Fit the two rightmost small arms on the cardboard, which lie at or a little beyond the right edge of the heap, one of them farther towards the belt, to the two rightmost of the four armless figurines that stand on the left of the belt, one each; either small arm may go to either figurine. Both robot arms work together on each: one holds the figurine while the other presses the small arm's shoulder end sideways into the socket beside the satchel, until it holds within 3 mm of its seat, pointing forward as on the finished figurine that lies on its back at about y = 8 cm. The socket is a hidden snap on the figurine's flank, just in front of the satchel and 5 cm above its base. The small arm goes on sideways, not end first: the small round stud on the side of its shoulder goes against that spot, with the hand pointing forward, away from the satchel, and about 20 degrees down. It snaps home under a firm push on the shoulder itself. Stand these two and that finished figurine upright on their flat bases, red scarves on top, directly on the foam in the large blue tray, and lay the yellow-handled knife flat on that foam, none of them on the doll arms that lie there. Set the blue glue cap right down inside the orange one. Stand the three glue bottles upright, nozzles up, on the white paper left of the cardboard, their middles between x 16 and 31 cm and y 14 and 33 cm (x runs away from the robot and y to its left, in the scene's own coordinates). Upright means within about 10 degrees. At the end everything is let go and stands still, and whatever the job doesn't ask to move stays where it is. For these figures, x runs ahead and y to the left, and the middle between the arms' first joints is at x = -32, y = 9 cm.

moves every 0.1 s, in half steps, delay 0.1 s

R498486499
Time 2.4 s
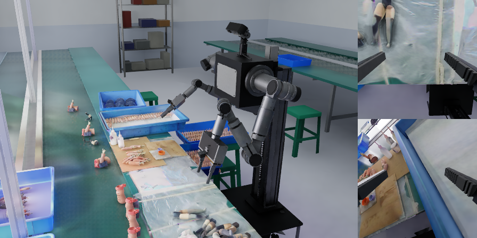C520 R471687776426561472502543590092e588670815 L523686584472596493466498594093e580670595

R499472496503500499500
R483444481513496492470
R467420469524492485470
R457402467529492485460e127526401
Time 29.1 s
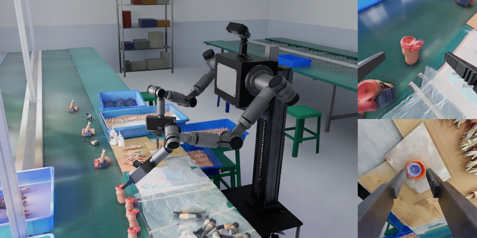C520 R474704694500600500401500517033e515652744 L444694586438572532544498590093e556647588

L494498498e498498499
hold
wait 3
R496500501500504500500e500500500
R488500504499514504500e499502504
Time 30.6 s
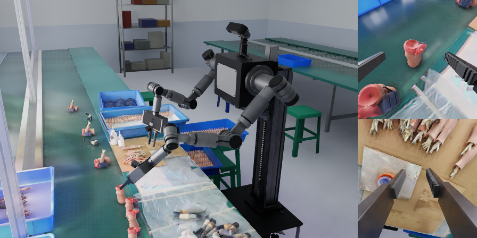C520 R458702703484599495435493575033e516657749 L442694585437571532544499590093e555646588

R449494547486560514500e504518518
R451490546487556512500e504516518
R459492543490550511500e503512516
R467492537490540511500e503512514
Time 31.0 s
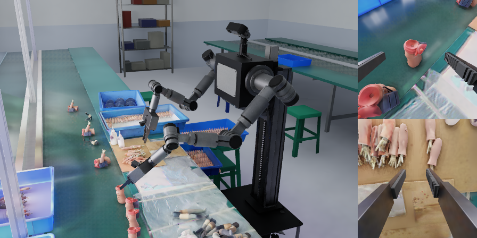C520 R448701713472596496474497597033e517660752 L442694585437571532544499590093e555646588

R476494530493528508500e505510510
R487498519496516505500e502504505
R495498507497506501500e501502503
hold
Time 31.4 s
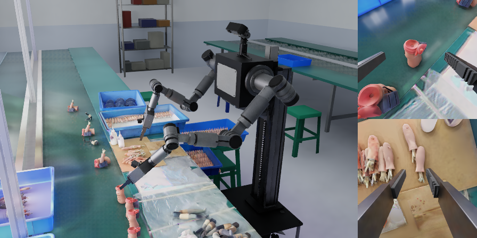C520 R444700717467594497492500600033e518662754 L442694585437571532544499590093e555646588

hold
hold
hold
L497504501499500502473
L493504502499498502473
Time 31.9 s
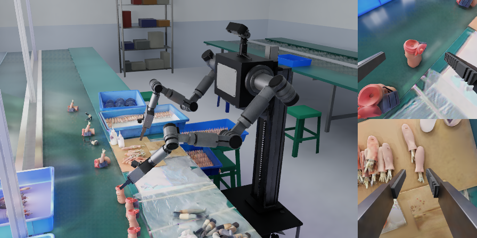C520 R444700718467594497492501600033e518662754 L442694585437571532544499590088e555646588

L488508504500498500483
L487514506500498500494
L485512507
L482512508500498500500
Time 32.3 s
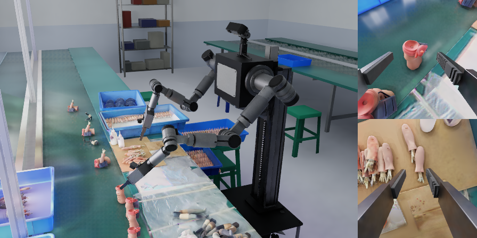C520 R444700718467594497492501600033e518662754 L440697587436571531543499590068e554645589

L482512508
L482514508500496500500
L483514507
L485514507
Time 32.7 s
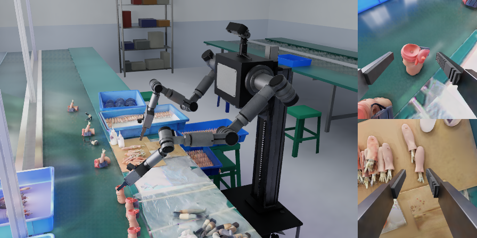C520 R444700718467594497492501600033e518662754 L436700588436571529541499591067e551642591

L485514507
L484514509
L485512507
L485510505
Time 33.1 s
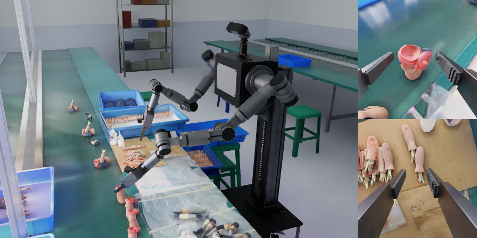C520 R444700718467594497492501600033e518662754 L433703589436571529541499591067e548638592

L490506503
L493500502
L497500501500500500460
L497498501502498501460
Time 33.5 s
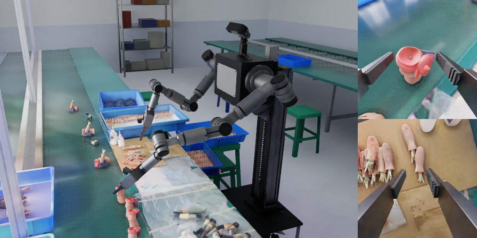C520 R444700718467594497492501600033e518662754 L432705590436571529541499591062e545633593

L499500502500498500460
L500502500500500500460
L500502500500502500460
L500500500500500500460
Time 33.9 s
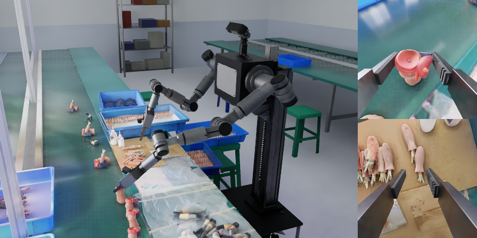C520 R444700718467594497492501600033e518662754 L431704590435570529541500591051e545634593

L500492500500496500490e514530503
L500488500500494500490
L500494500500482500490
L498500499500468500490
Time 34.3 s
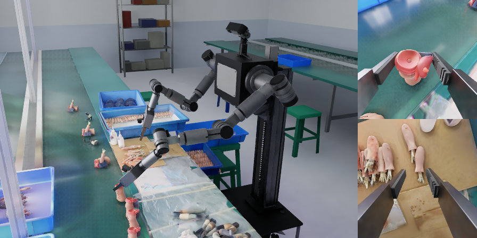C520 R444700718467594497492501600033e518662754 L430701590434570526535499594051e547639594

L502508501498466499490
L500506500498466499490
L497504501500466500490
L497502501500466500490
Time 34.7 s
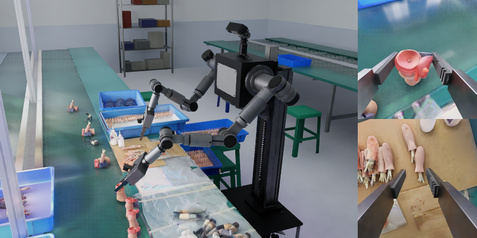C520 R444700718467594497492501600033e518662754 L430702589430571508509498600051e552651602

L497502501498466499490
L497502503498466499490
L497502503500470500490
L497504503500472500490
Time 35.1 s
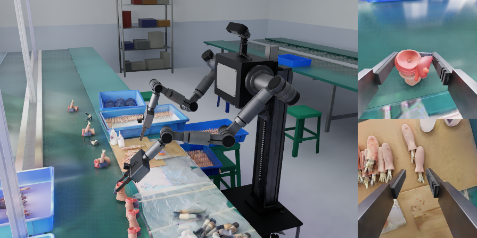C520 R444700718467594497492501600033e518662754 L430702589430570489483498599051e553654612

L497508503498484499490
L497510503498496499490
L499510502
L499508502
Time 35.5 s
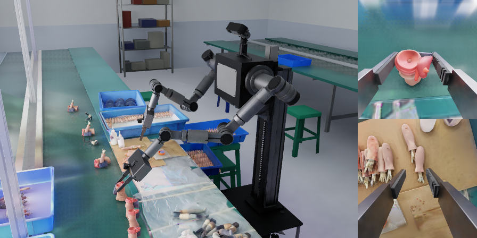C520 R444700718467594497492501600033e518662754 L429704590432571482472498596051e552654617

L497504503500500500516
L497502503500500500516
L499502502500502500513
hold
